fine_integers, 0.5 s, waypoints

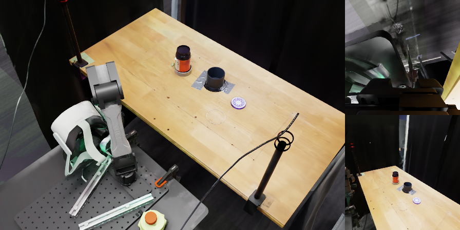R 100 181 0, -8 -28 -96, 97 -25 0, 17. Camera -297 -553 1137, 43 45 -78, 73 -69 0
9957,18050,-30,23329,17984,-3448,1658

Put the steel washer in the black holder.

14753,18372,4871,23403,18079,-3269,0
